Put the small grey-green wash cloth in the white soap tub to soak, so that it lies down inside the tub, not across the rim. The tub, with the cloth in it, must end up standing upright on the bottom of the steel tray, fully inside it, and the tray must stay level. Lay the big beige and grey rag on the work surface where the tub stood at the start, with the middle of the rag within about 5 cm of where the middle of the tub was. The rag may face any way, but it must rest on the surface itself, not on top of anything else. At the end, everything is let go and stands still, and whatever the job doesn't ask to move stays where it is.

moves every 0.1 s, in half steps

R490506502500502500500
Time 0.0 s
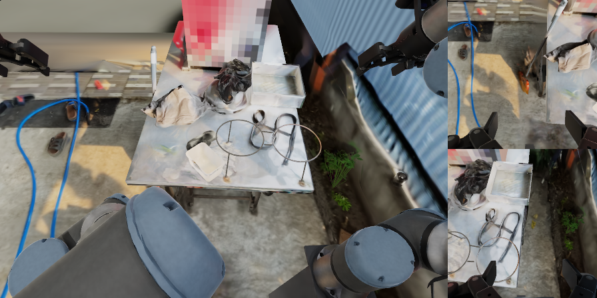C552 R593588374496588547600501506088 L389586364497589546600500506087

R480512503500504500500
R449528507497512499500
R421542511497518499500
R386560516496526500500
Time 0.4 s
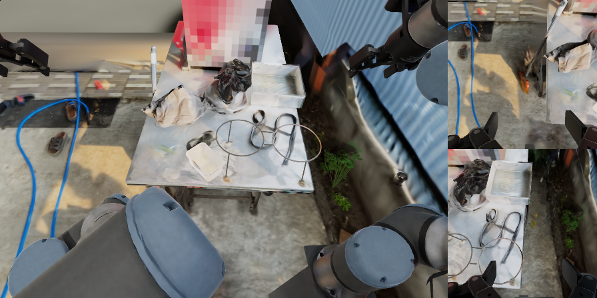C552 R588590375498589546600501502088 L389586364497589546600500506087

R357576519496532500500
R337588522493536498500
R324594523493540498500
R318598523493540498500
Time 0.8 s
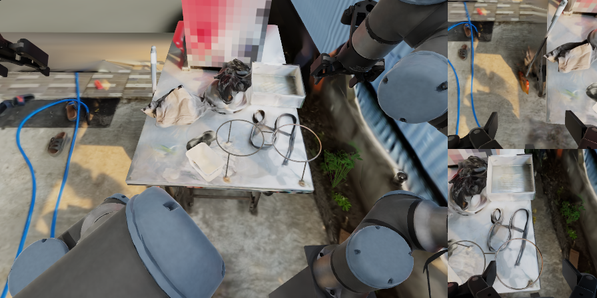C552 R569600378505590543599501487088 L389586364497589546600500506087

R316600522493542498500
R314600523495542498500
R314600523495542498500
R312598523495542498500
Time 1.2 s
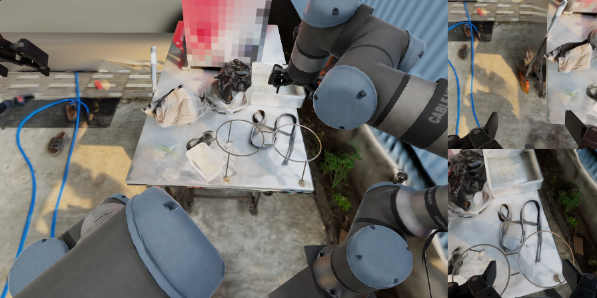C552 R547612381513591539595500470088 L389586364497589546600500506087

R312598523495542498500
R312600523493542498500
R313600525494542500500
R313600525494542500500
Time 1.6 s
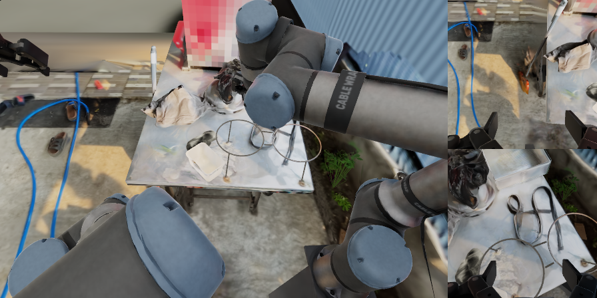C552 R525624384520592533589498454088 L389586364497589546600500506087

R312600523494542500500
R312602523493542498500
R312602523493542498500
R312602523493542498500
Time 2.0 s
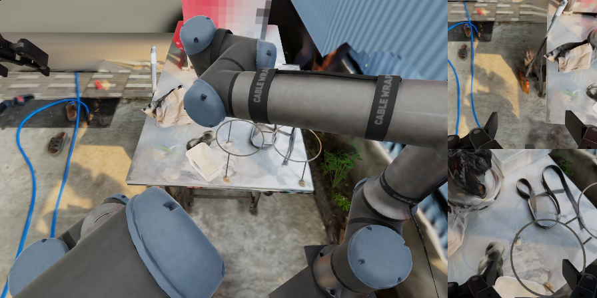C552 R502636387525593527579496439088 L389586364497589546600500506087

R312602523493542498500
R326594522493538498500
R341588521495534498500
R375570514496528500500
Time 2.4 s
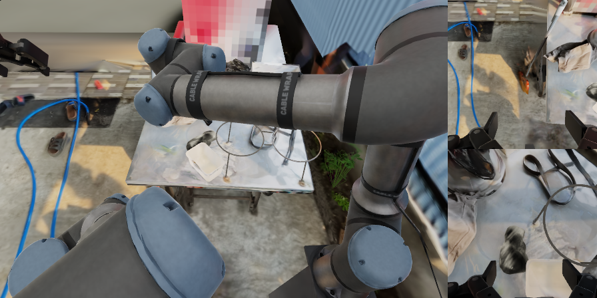C552 R483646390529593520569494428088 L389586364497589546600500506087

R404554512497520499500
R438536507498514501500
R463522504498508501500
R479512502
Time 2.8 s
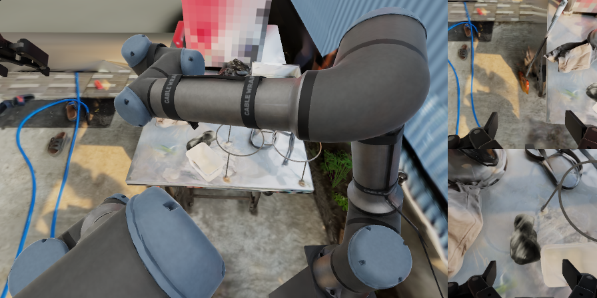C552 R473652391531594517563493423088 L389586364497589546600500506087

R489506500
R494504500
R497502499
hold
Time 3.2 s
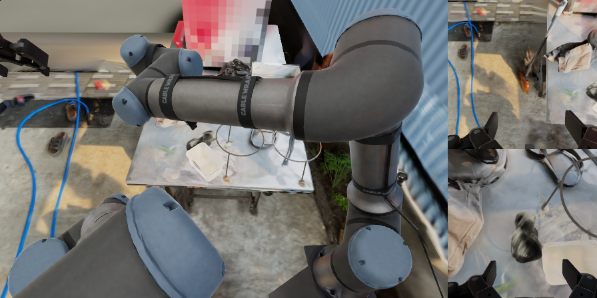C552 R471652391531594516562493422088 L389586364497589546600500506087

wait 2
R506510504
R512520508
R529548519500502500491
R546574531500504500491
R566608543502508499483
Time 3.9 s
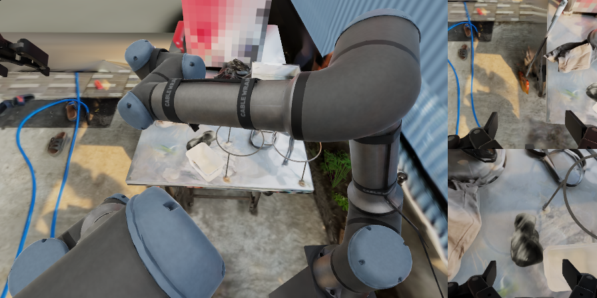C552 R474657393531594516562493422084 L389586364497589546600500506087

R582634552502508499483
R578642547502508499491
R572642541500504500492
R557622531
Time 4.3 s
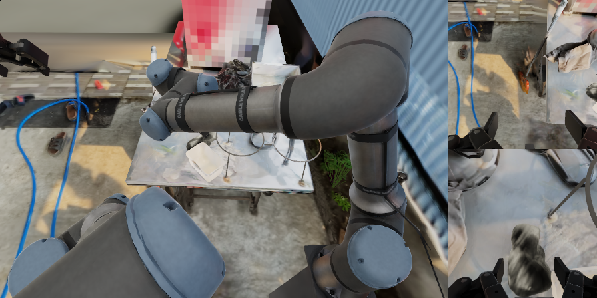C552 R482673398531594516559494420071 L389586364497589546600500506087

R545604523
R534582517
R528566513
R521546509
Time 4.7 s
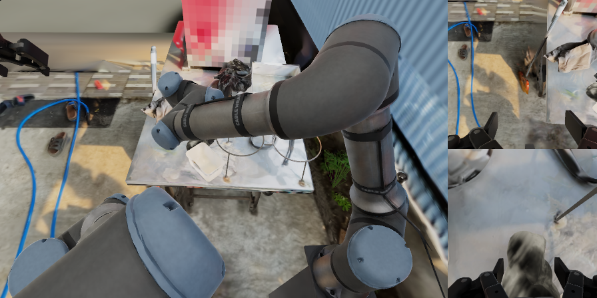C552 R487684401531594515559493420071 L389586364497589546600500506087

R515530505
R510516503499502498460
R507508502499502498460
R505504502500500500460
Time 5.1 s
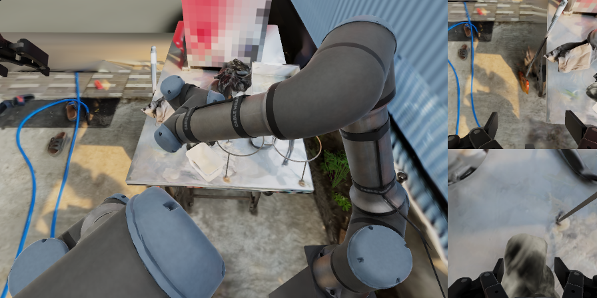C552 R488687401531594515559493420064 L389586364497589546600500506087

R503500503
R503498503500500500460
R503500501500500500460
R503498501500500500460
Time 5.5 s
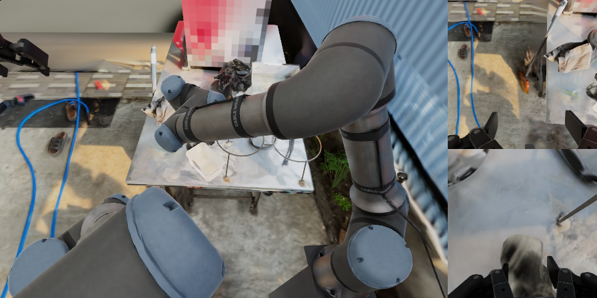C552 R488687401531594515559493420053 L389586364497589546600500506087

R502498499500500500460
hold
R498486501
R496474501
R488438509
R481404516
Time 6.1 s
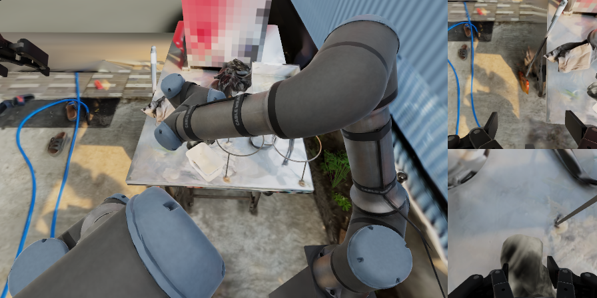C552 R488686401532594515559493420053 L389586364497589546600500506087

R473362513
R469328508
R470324490
R472330477
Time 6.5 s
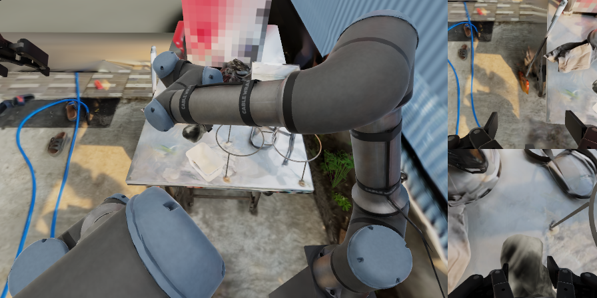C552 R485667403532594515559493420053 L389586364497589546600500506087

R477368468502508499490
R483402466502516499490
R487434462503534497490
R491454461503550497490
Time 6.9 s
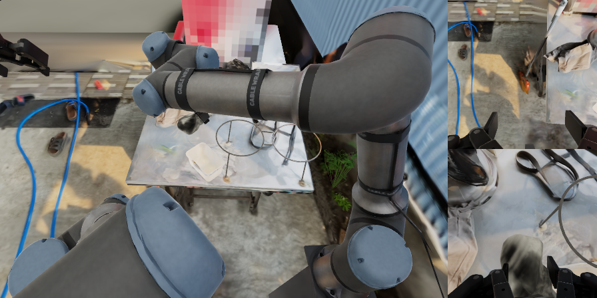C552 R484654399533593513553493416053 L389586364497589546600500506087

R493466453503568497490
R493476449505578496490
R494486440504586494490
R494492436504590494490
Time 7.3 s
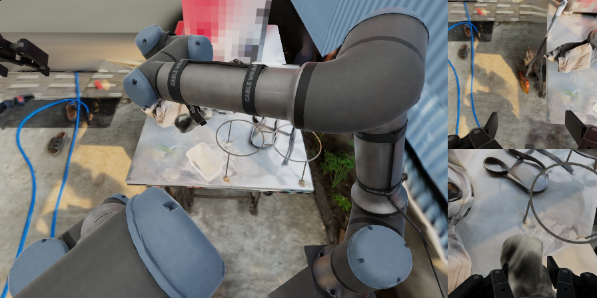C552 R483651393538593503525494403053 L389586364497589546600500506087

R495496431504592494490
R496498429503592492490
R495500427503592492490
R495500427503592492490
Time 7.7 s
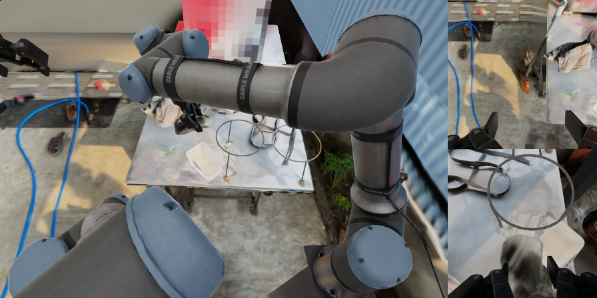C552 R483650385539592490487495401053 L389586364497589546600500506087

R496502429503592492490
R496502429504592494490
R497502432504586494490
R497500437504580494490
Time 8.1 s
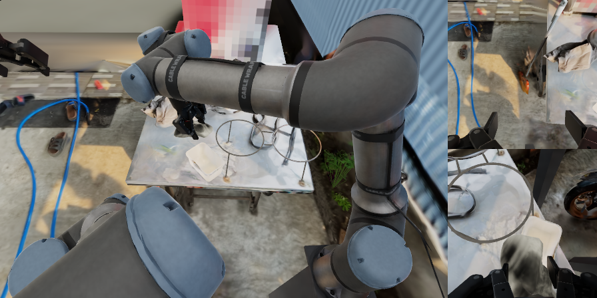C552 R483651376535591477451497413053 L389586364497589546600500506087

R498498449504564494490
R496498463503550497490
R497498475501532497490
R497496486502520499490
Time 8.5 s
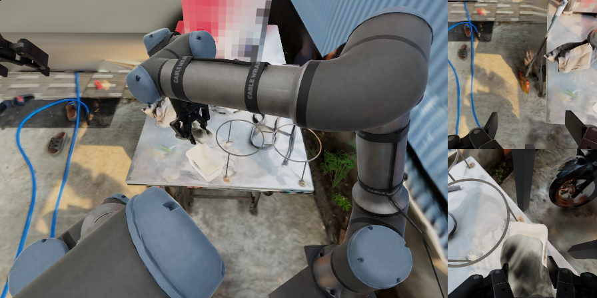C552 R483651371531590471432500426053 L389586364497589546600500506087

R497496493500510500490
R498496494
R499496496
R499496498
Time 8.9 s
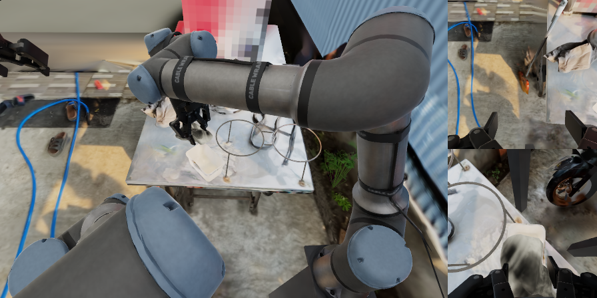C552 R483651370530590470430500429052 L389586364497589546600500506087

R497498499
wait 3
R500502500495500493490
R502506499489500487490
R505512496474500471490
R509522495461500459490
R510526494450500449490
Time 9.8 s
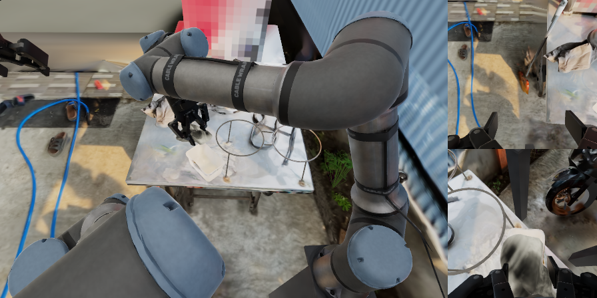C552 R483652370539584462430500429052 L389586364497589546600500506087

R510528494443500441490
R510528494439500438490
R510528494437500437490
R512532493447500447490
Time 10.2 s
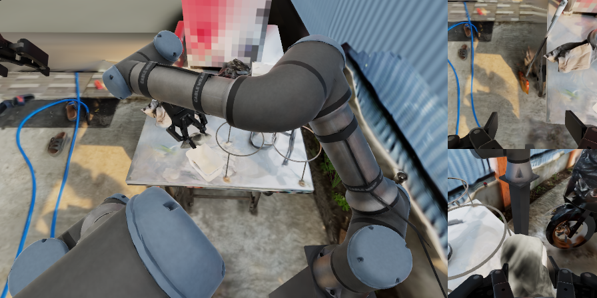C552 R484655369557560444430500429052 L389586364497589546600500506087

R512534493458500458490
R518550491472500472490
R523566487483500483490
R525570486490500491490
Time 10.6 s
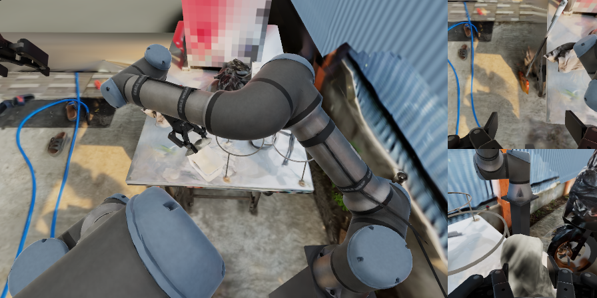C552 R485659368564545437430500429052 L389586364497589546600500506087

R525570486496500495490
R524562489
R520554490
R515538494
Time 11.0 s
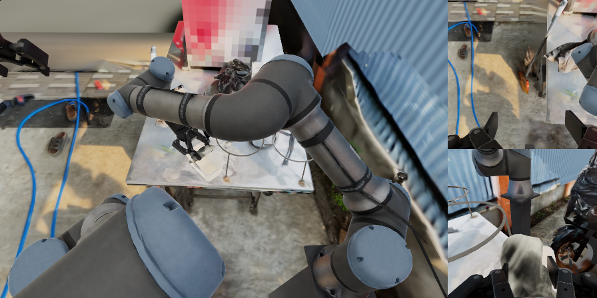C552 R488667367565542437430500429052 L389586364497589546600500506087

R511526496
R507514497
R504508499
R503504501
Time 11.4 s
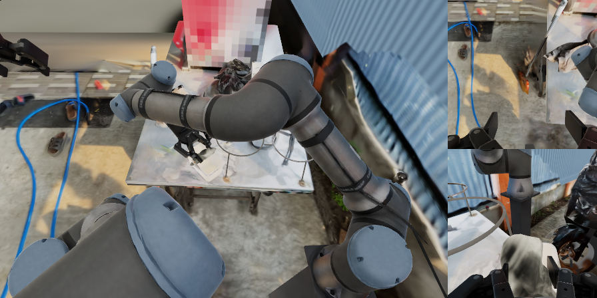C552 R489670366565542437430500429052 L389586364497589546600500506087

hold
hold
R503500501500500500515
R502500499500500500515
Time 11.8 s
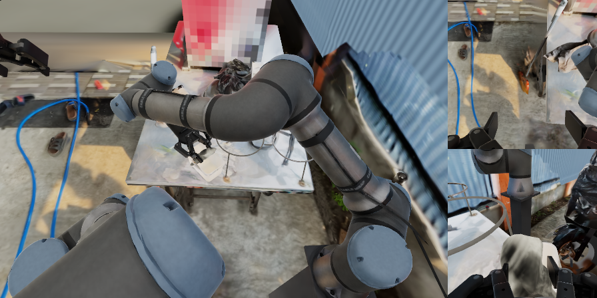C552 R489670366565542437430500429052 L389586364497589546600500506087

R500498500500500500515
R500498500500500500515
R490490506500500500512
R480482510
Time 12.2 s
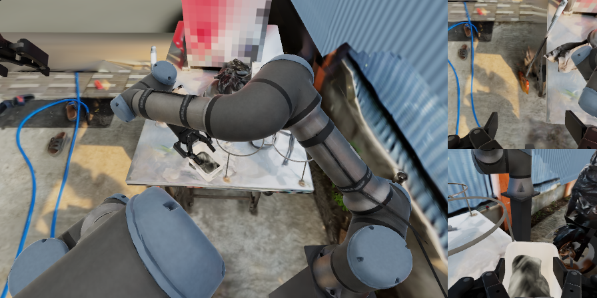C552 R489669366565542437430500429067 L389586364497589546600500506087

R469470514
R460464513501500502500
R463470510511502511500
R467476504521502522500
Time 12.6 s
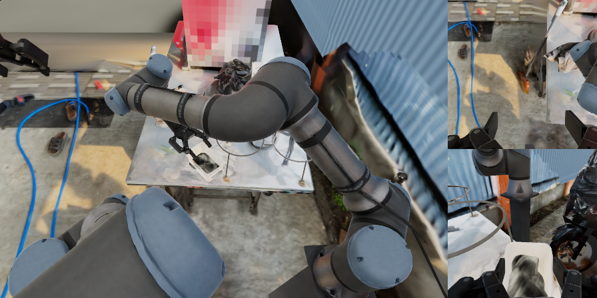C552 R485666368564544437430500429067 L389586364497589546600500506087

R474482499535502536490
R477482496548502548490
R480482493558502555484
R481482490562504562484
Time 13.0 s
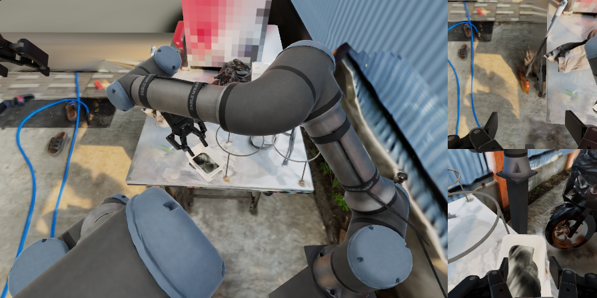C552 R483664368556562445429500429058 L389586364497589546600500506087

R480480486566504565487
R482478486568504566489
R481478484568504566488
R481476484569504568489
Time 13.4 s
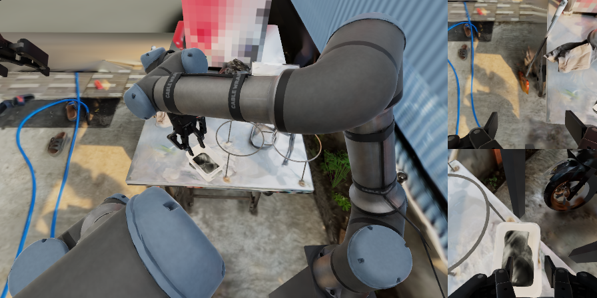C552 R481662367535587465428501431046 L389586364497589546600500506087

R483478483563504563490
R483478485559504559490
R489482487546504547493
R490486491535502536494
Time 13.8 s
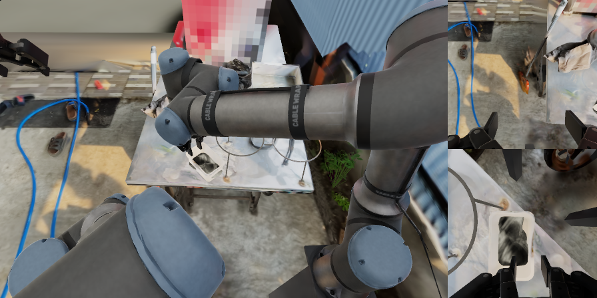C552 R479659365510599490427500432037 L389586364497589546600500506087

R493490494522502524500
R496494495514500514500
R497498497507500508500
R497500497
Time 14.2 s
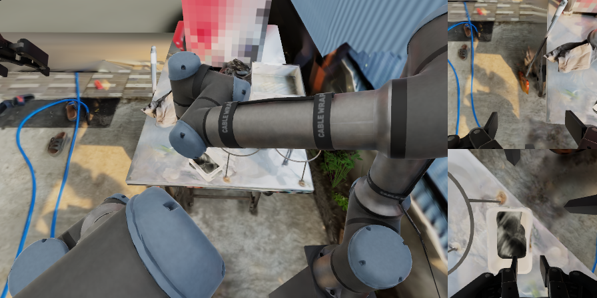C552 R478658365500600499426500432034 L389586364497589546600500506087

hold
hold
hold
hold
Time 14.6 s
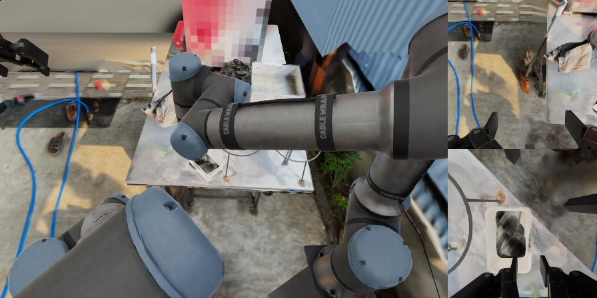C552 R478658364500600500426500432034 L389586364497589546600500506087

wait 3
R502510499
R503520497
R505546492
R508572486
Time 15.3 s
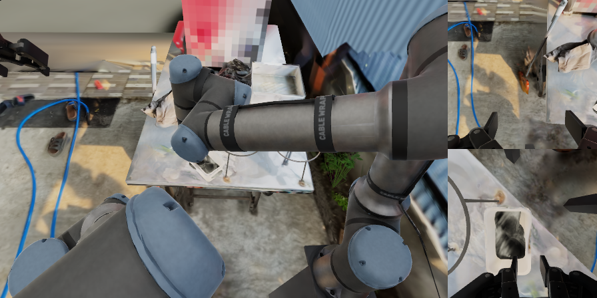C552 R478660364500600500426499432034 L389586364497589546600500506087

R509584486
R508590486
R507586491
R504582494
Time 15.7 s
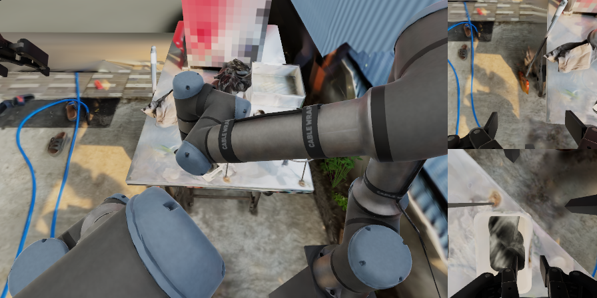C552 R479670363500600500426499432034 L389586364497589546600500506087

R503572497
R501562497
R502546499
R502532499
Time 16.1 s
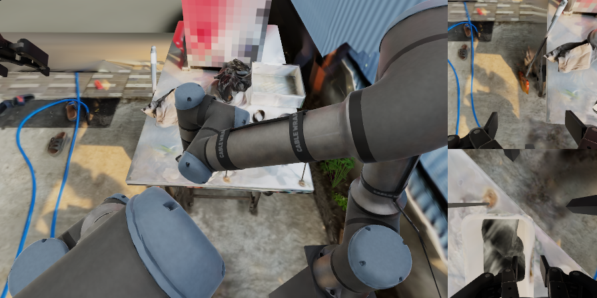C552 R479678362500600500426499432034 L389586364497589546600500506087

R502518499500502500466
R502510499500502500466
R502506499500502500466
R502504499
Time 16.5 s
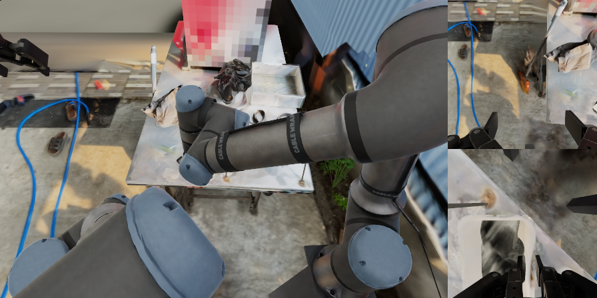C552 R479679362499600500426499433013 L389586364497589546600500506087

R502504499499500498480
R500502500499500498495
R500502500499500498495
R500502500499500498495
hold
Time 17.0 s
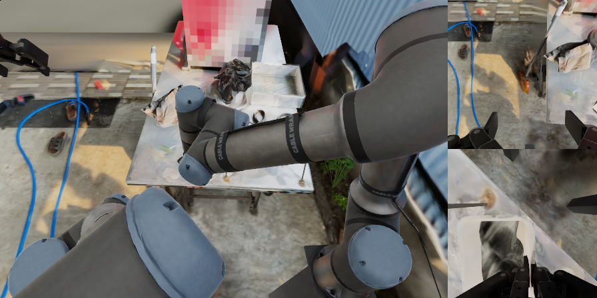C552 R479679362500600500426500433005 L389586364497589546600500506087

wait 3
R499488498
R499474498
R486450492
R472426489
R468398489
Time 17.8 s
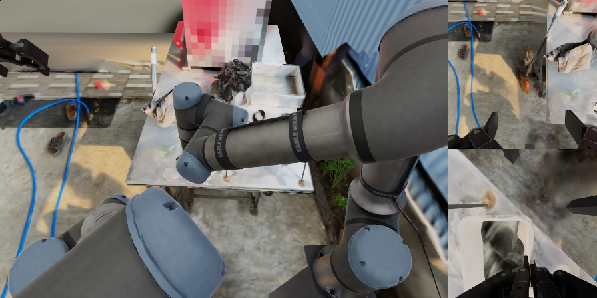C552 R478676362501600499426500433004 L389586364497589546600500506087

R468376489
R477344492
R485318495
R506312517501496502497
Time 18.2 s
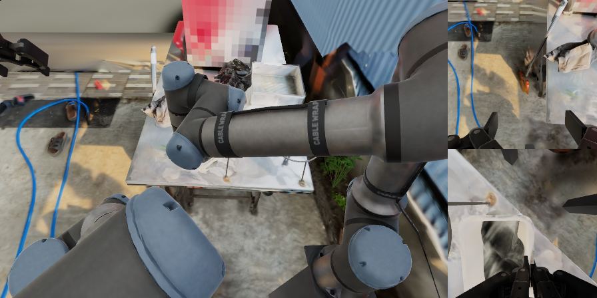C552 R475659360501600499426500433004 L389586364497589546600500506087

R524314536501494502497
R559354574501484502497
R587394608501474502497
R608434636501468502497
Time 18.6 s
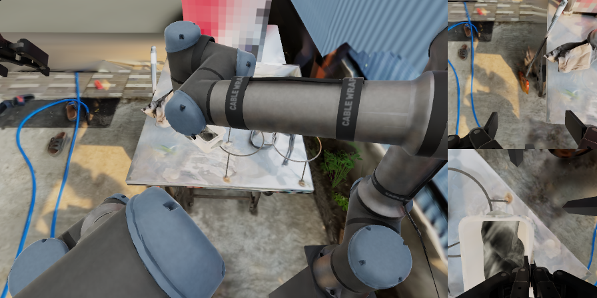C552 R480641368500600500430500429004 L389586364497589546600500506087

R623462656500462500497
R631480666500460500497
R635490671500460500497
R637498672500460500497
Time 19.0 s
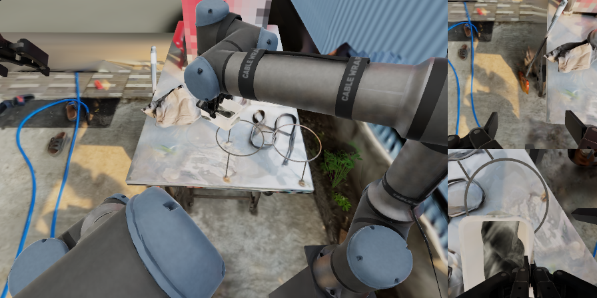C552 R495638387500600500442500418004 L389586364497589546600500506087

R638500674500460500497
R640500673500460500497
R640502673500460500497
R640502673500460500497
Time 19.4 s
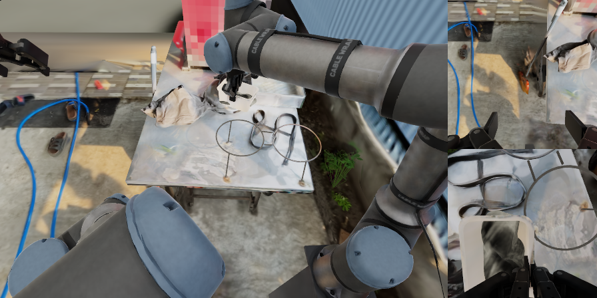C552 R511638408500600500457500410004 L389586364497589546600500506087

R640502673500460500497
R641502675500460500497
R641502675500460500497
R641506675500460500497
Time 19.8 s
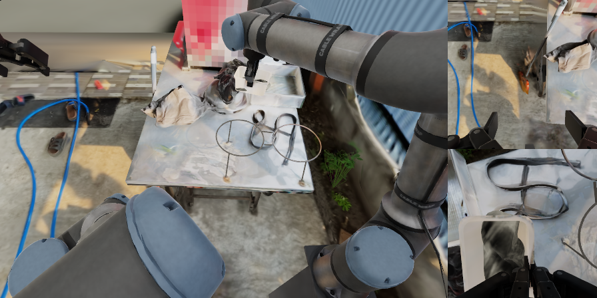C552 R528639429501600500473500404004 L389586364497589546600500506087

R640510673500458500497
R637522672500464500497
R637532672500468500497
R634548669500478500497
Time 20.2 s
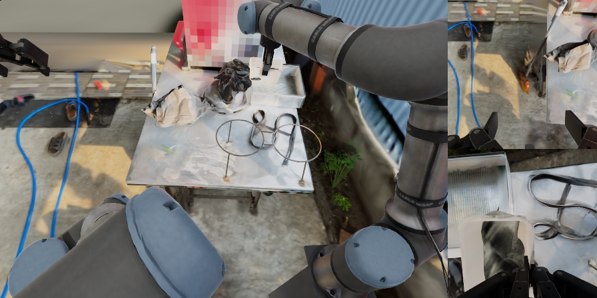C552 R544641450501600500488500401004 L389586364497589546600500506087

R633560667500486500497
R621566653500492500497
R609570638
R587558608
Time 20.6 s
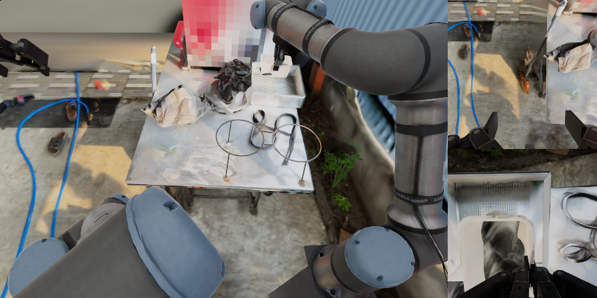C552 R558649469501600500492500400004 L389586364497589546600500506087

R566548582
R544530554
R527518532
R517508517
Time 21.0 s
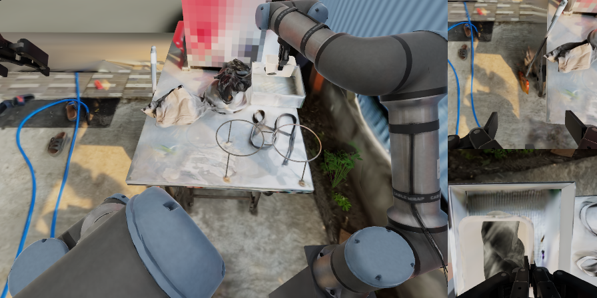C552 R564654477501600500493500400004 L389586364497589546600500506087

R510502509
R506498504
R503498503
R503496501
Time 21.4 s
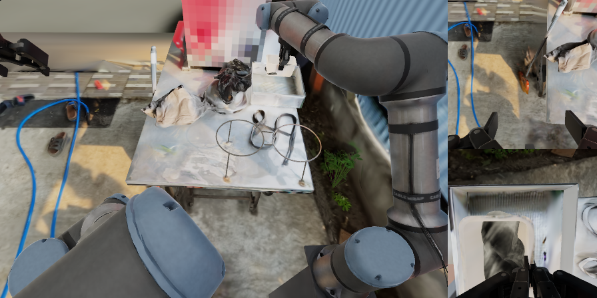C552 R565654478501600500493500400004 L389586364497589546600500506087

hold
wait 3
R499512498
R499524498
R500558500
